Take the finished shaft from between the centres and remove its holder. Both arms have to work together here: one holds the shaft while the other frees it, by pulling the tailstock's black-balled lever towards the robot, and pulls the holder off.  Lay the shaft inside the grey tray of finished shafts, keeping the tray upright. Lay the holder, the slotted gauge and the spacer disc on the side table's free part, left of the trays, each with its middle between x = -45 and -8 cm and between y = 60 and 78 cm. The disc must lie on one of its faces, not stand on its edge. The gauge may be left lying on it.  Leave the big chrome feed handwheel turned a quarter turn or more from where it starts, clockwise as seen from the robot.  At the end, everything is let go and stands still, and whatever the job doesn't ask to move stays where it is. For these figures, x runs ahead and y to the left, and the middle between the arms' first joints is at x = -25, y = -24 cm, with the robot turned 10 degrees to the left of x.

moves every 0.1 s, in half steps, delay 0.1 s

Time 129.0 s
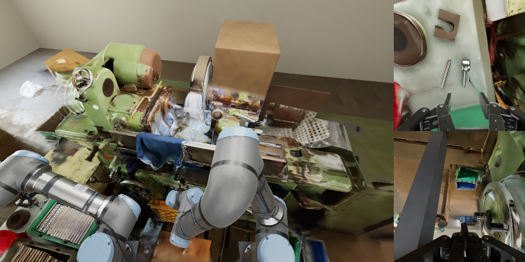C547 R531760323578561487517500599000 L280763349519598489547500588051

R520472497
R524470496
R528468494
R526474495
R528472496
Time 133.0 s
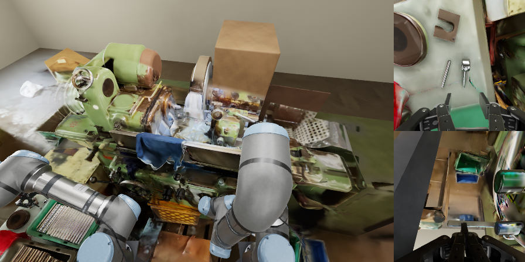C547 R568759316578562487517500599000 L280763349519598489547500588051

R478480504
R468476505
R470476504
R470470504501500502514
R470468506501500502510
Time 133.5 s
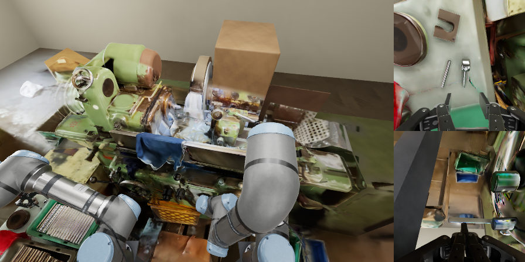C547 R564755317578561487517500599000 L280763349519598489547500588051

R474468505501500502510
R476464504500500500525
R478462504500500500517
R482464502500500500514
R482462502500500500530
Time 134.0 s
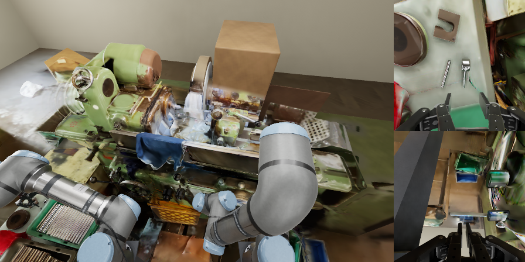C547 R561750317578561487517500599019 L280763349519598489547500588051

R482460502500500500521
R482462504500500500515
R486472503500500500515
R490482501501500502506
R494490502
